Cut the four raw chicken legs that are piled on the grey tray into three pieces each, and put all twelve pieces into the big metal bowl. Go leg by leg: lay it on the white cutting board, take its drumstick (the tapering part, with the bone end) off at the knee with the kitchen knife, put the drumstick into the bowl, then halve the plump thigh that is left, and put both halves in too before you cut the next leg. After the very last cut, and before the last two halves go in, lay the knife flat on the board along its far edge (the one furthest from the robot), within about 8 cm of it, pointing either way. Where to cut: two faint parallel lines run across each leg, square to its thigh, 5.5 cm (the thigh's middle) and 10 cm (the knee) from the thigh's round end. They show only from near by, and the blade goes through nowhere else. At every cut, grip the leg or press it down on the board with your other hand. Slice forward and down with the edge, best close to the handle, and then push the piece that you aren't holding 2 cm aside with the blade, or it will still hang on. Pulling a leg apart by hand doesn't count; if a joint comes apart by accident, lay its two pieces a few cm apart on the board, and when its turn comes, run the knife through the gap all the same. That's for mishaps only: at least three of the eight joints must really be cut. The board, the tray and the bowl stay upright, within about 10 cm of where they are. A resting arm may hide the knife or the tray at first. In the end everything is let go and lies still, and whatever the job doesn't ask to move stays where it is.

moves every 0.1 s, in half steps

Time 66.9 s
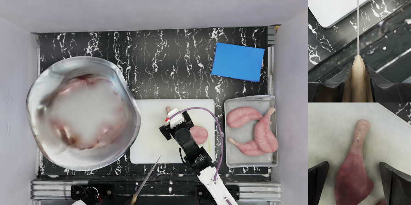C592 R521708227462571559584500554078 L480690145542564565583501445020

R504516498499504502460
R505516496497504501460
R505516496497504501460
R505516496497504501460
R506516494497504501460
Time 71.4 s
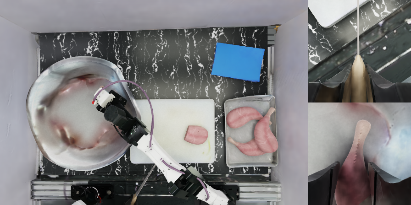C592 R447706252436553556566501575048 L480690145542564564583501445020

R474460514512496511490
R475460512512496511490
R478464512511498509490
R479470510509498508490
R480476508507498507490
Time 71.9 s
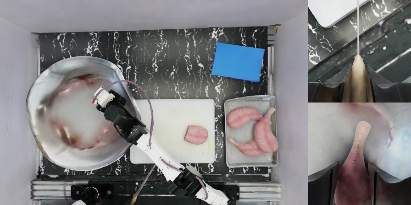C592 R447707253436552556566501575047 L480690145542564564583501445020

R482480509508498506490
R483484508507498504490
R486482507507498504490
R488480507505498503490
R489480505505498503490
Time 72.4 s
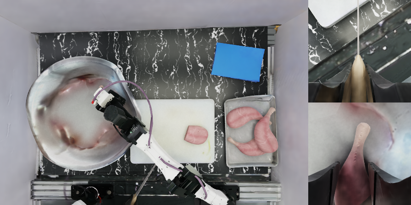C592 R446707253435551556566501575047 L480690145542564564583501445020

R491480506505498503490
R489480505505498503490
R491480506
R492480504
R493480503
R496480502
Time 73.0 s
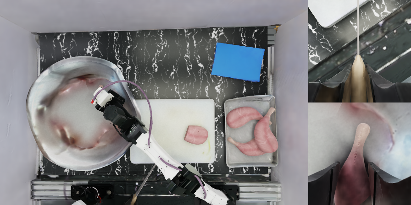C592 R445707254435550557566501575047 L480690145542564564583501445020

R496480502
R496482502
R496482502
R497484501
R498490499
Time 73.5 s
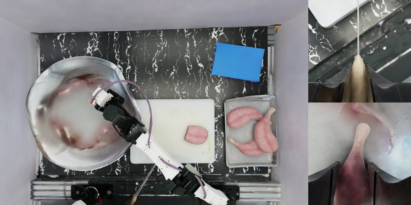C592 R444706254434549557566500576047 L480690145542564564583501445020

R498494499
R498494499
R498494499
R498494499
R498494499
R500494500
R500494500
R500494500
R500494500
R502494501
R500494500500500500517
R500494500500500500517
R500494500500500500516
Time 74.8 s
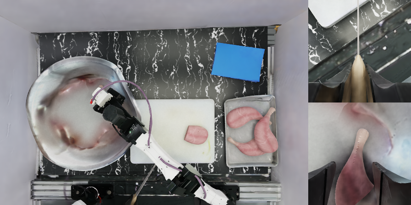C592 R444705254434549557565500576061 L480690145542564564583501445020

hold
R504504498
R504504498
R504504498
R509482494
R511460491
R520434484496504499500
R526412479493506500500
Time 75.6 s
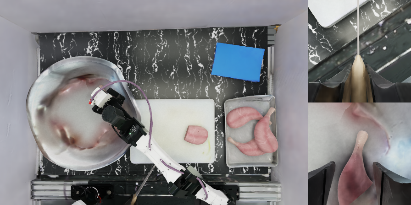C592 R445699253434549557565500576062 L480690145542564564583501445020

R531406475488510499500
R548428467478516497500
R566456462469522496500
R576474461464524496500
R593496461463526495460
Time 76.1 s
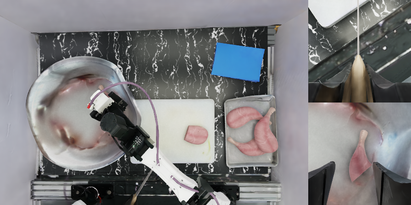C592 R451680247436552557569507572057 L480690145542564564583501445020

R600512461461528493460
R611528466461530493460
R592532484470526495475
R593532487470526495480
R592526484471526497493
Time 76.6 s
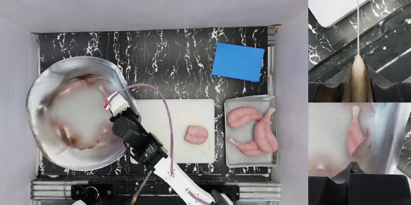C592 R466678241443562555577517561000 L480690145542564564583501445020

R603528472466526497500
R588524476471522497500
R586518478472522498500
R587524474471522497500
R599536463464524496500
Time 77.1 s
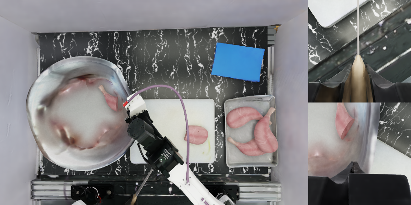C592 R480677236450569553584523550000 L480690145542564564583501445020

R585536470469520496500
R586536471468522498500
R589538468468522498500
R599544460462524496500
R583542466467520495500
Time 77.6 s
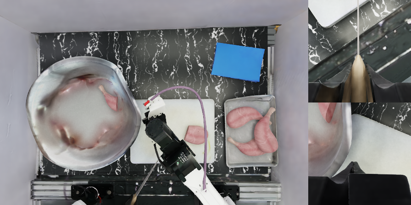C592 R495678232456575548589528537000 L480690145542564564583501445020

R583540466468520498500
R585546463466520497500
R597554454462524496500
R582546463466520497500
R581546460466520497500 L510498507
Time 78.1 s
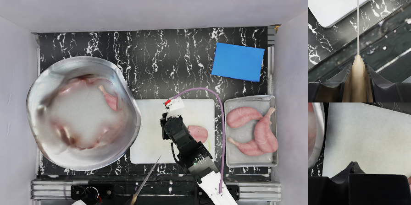C592 R509680228461581543592532524000 L480690145542564564583501445020

R581548458465520498500 L517496514501498498490
R595554450461522498500 L527496518501496498490
R581550458466520497500 L526494515
R581546458466520497500 L545490523501496498490
R580546452465520498500 L563484532501496496490
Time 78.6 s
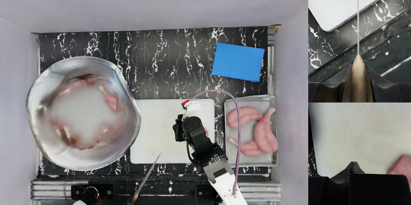C592 R522682223464586537593534511000 L482691149537564567585505447020

R591552445461522498500 L581478541501494491490
R580548452463520497500 L574474530501498488490
R576546450463520497500 L581470530502498487490
R576546447462518499500 L587468536502498487490
R590550440458522498500 L599466549502494487490
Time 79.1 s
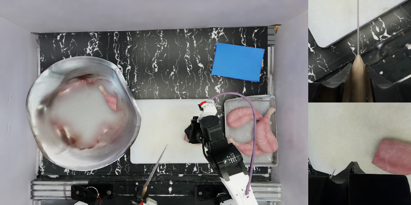C592 R536686219468590530594534496000 L492691156533563570588507452020

R576546447462518499500 L584468539502496487490
R572548445462516499500 L586466537502498487490
R567554442464512500500 L589466540502498487490
R577560438460516500500 L598464551503494485490
R564552444464514500500 L582468542503494485490
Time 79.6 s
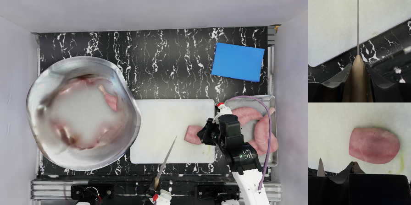C592 R550690214472594522592532480000 L504690165530562572590507457020

R545546450468510501500 L582468542503496485490
R528548454472506503500 L584466544504496486490
R528552454470506502500 L598462555504492486490
R526548457472506503500 L582466547503494485490
R520542463474504502500 L579466547504494486490
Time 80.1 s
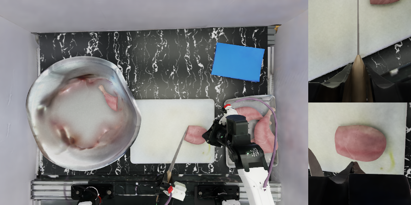C592 R555693212473594518591531474000 L517689172527561575592507461020

R510540463476502503500 L578466549504494486490
R507540464476502501500 L591462558504492486490
R507540464476502501500 L575468550504492486490
R507538464477502502500 L563482546505494489490
R508534467477502502500 L553490540504496491490
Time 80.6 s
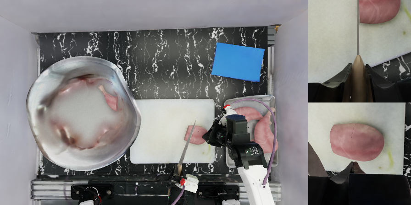C592 R556696210472595513591530472000 L528688179525560576594506465020

R505522477484502502500 L556492542504498491490
R502508489493500500500 L556490542505498489490
L549486538504498486490
L545478530504498486490
L541478525504500483490
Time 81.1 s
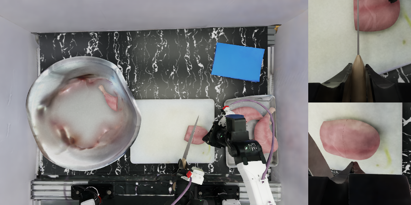C592 R556698208472596508591529470000 L533692184522560577594508467020

L539478524503500485490
L535482523503500485490
L535486523502500487490
L537486524503500485490
L536482522503500485490
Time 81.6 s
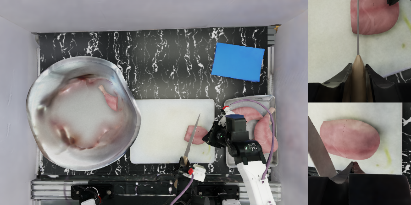C592 R556698208472596508591529470000 L534695185522559577594508467020

L536476519503500485490
L532472517503500485490
L531468515503500485490
L528470516503500485490
L526470515503500485490
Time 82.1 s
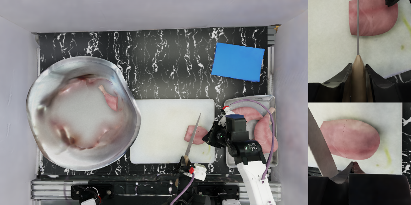C592 R556698208472596508591529470000 L535695186523559577594507467020

L526470515503500485490
L524472514502500487490
L518480509501500491490
L509490504
hold
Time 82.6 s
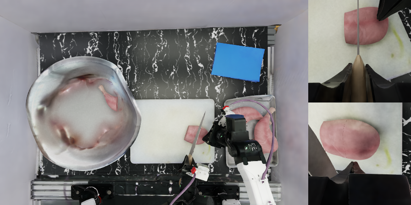C592 R556698208472596508591529470000 L539691188526557578594502467020

L498504496
L498504496
L497504498
L497504498
L497504498
L497504498
L497504498
L497504498
L497504498
L497504498
R500512500500502500500 L508510498497498501490
R500522500 L517516497496498502490
R499524502 L521516497
R498524506 L517514497496496499490
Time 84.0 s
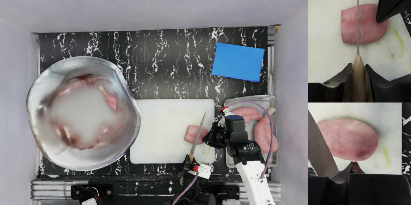C592 R556700206472596508591529470000 L540694188524558577594504467020

R499522512 L509510497
R501526510 L509506497
R499522509 L509502497
R499522509 L508498498
R499524509 L508494498
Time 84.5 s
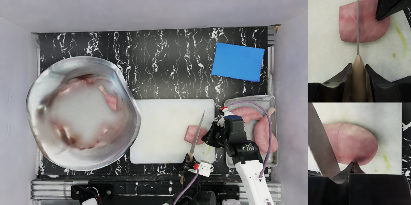C592 R556702207472595510591530471000 L541697188523560577595505468020

R500530507 L508490498
R499528504 L508490498
R499524504 L508490498
R499520504 L506492499
R499520504 L504494498
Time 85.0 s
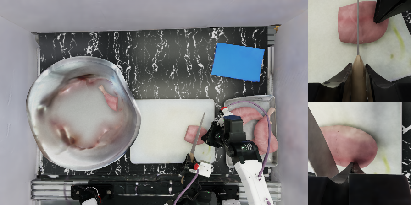C592 R556703207472595510591530471000 L541696188523559577595503469020

R501520506
R501518506
R501518506
R499518504
R499518504
R499518504
R501518506
R501518506
R501518506
R499518504
R499518504 L504498498
R499518504 L506498494497502501490
R501518506 L506498494
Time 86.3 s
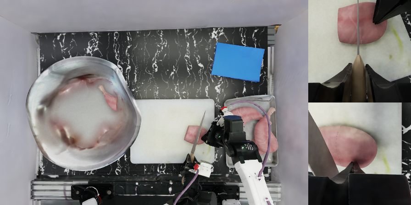C592 R556703207472595510591530471000 L542695188524559577595502469020

R501518506 L503500495
R501518506 L499516494
R499518504 L496526495
R501518506 L497534498
R501518506 L496540502
R501518506 L498546506
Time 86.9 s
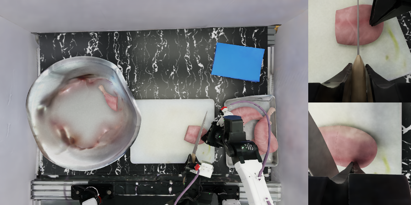C592 R556703207472595510591530471000 L543695188525559577595500469020

R499518504 L497552512
R499518504 L496558514498502506490
R499518504 L493558517497502508490
R501518506 L490550515499500509490
R501518506 L490548519499500509490
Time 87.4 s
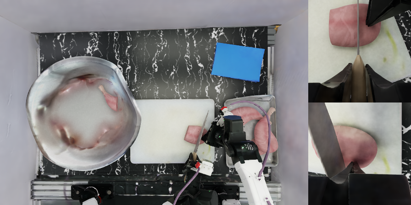C592 R556703207472595510591530471000 L545698189527558577595498468020

R501518506 L487552520498500511490
R501518506 L487554520498500511490
R501518506 L484558521498500511490
R499518504 L483562522497500512490
R499518504 L481566521496500514490
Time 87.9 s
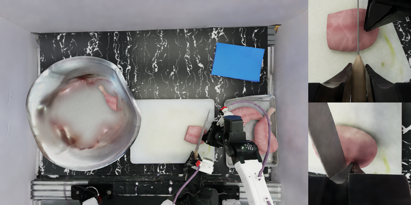C592 R556703207472595510591530471000 L547698191528557577595496469020

R499518504 L477566516495500516490
R501518506 L474566514496502517490
R501518506 L473564511495502518490
R501518506 L473564511495502518490
R501518506 L472564510493500517490
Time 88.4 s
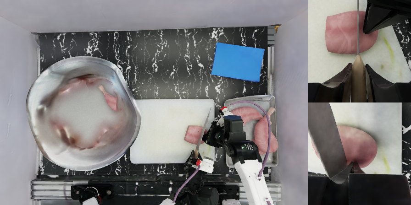C592 R556703207472595510591530471000 L547698192529556578595496468020

R499518504 L472564510493500517490
R499518504 L471562507493500517490
R499518504 L472560506493500517490
R501518506 L471560505493500517490
R501518506 L471560505492500519490
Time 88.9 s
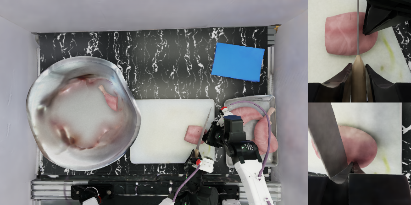C592 R556703207472595510591530471000 L548698192529555578595495468020

R501518506 L471558505492500519490
R501518506 L471558505492500519490
R499518504 L471558505492500519490
R499518504 L471558505492500519490
R499518504 L471558505492500519490
R501518506 L471558505492500519490
R501518506 L471558505492500519490
R501518506 L471558505492500519490
R501518506 L500500500500500500490
R501518506
R501518506
R499518504 L497504501
R499518504 L497504501
R499518504 L497492501498500503490
R501518506 L497480501497500508490
R501518506 L492474494495500511490
R501518506 L486472486494500513490
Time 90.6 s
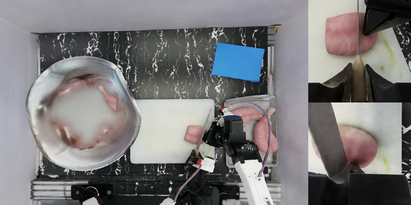C592 R556703207472595510591530471000 L547698192528557577595497468020

R501518506 L478474478495500511490
R501518506 L478476476497500508490
R501518506 L478476471498500506490
R499518504 L475476469498500506490
R499518504 L473476472497500508490
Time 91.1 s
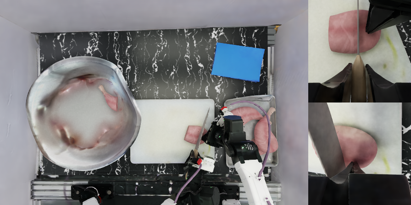C592 R556703207472595510591530471000 L546698192526559577595499469020

R499518504 L469482470499500509490
R501518506 L468488469499500509490
R501518506 L469492467499500509490
R501518506 L469492470499502509490
R501518506 L473492472498502511490
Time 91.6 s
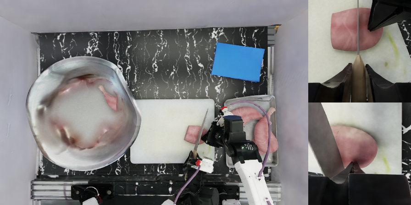C592 R556703207472595510591530471000 L545698191525558577595499470020

R501518506 L474490473498502511490
R501518506 L474490473498502511490
R499518504 L474490473498502511490
R499518504 L476490475498502511490
R499518504 L478490476499502509490
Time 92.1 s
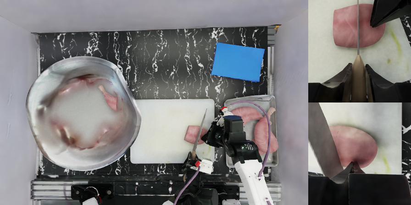C592 R556703207472595510591530471000 L543699189523560576595502469020

R501518506 L485490483
R501518506 L494478498
R501518506 L497474508
R501518506 L501478510503498495490
R501518506 L505484511503498495490
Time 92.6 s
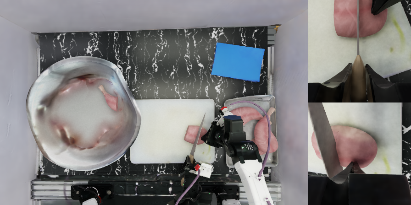C592 R556703207471595510591530471000 L541698186523562575594505467020

R501518506 L507488512503498495490
R501518506 L507490512503498495490
R501518506 L508490510503498495490
R501518506 L508490510503498495490
R501518506 L508490510503498495490
R501518506 L508490510503498495490
R501518506 L506492509503498495490
R501518506 L506492506
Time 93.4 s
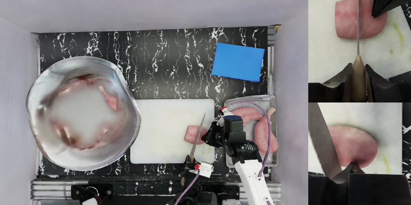C592 R556703207471595510591530471000 L542697187523561575595503468020

R501518506 L505494503
R501518506 L504496501
R501518506 L507496497
R501518506 L505498496
R501518506 L505498496
R501518506 L505498496
R501518506 L505498496
R501518506 L505498496
R501518506 L505498496
R501518506 L505498496
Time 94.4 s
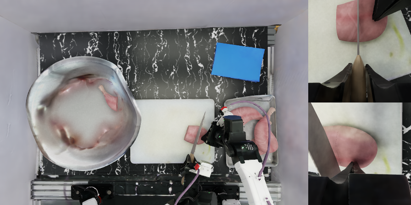C592 R556703207471595510591530471000 L542697187523560576595503469020

R501518506 L502500497
R501518506
R501518506
R501518506
R501518506
R501518506 L500510500
R501518506 L499518502498502499490
R501518506 L499526504
R501518506 L498534506
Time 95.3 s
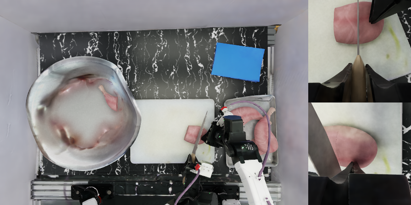C592 R556703207471595510591530471000 L543696188525559577595501468020

R501518506 L494540508
R501518506 L494544513
R501518506 L493550517497502505490
R501518506 L492556519496502507490
R501518506 L491556513494502508490
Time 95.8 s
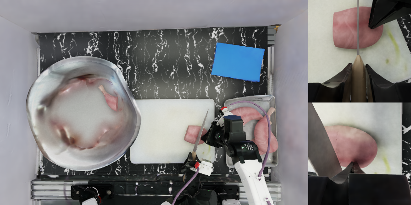C592 R556703207471595510591530471000 L544696190526557578595499468020

R501518506 L492560512494502508490
R501518506 L493564510493504510490
R501518506 L493570507493504510490
R501518506 L492576509492504512490
R501518506 L489580509492502512490
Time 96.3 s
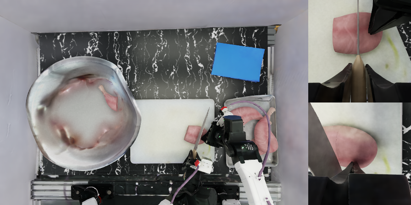C592 R556703207471595510591530471000 L545696193528556578595498468020

R501518506 L490582508491502513490
R501518506 L488578504491502513490
R501518506 L487572501491502513490
R501518506 L488566499492502512490
R501518506 L489564498492502512490
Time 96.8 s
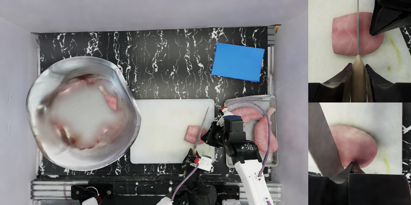C592 R556703207471595510591530471000 L545698194527556578595498468020

R501518506 L488566499492502512490
R501518506 L487566498492502512490
R501518506 L488562497492502512490
R501518506 L490548493492504509490
R501518506 L490546493492502509490
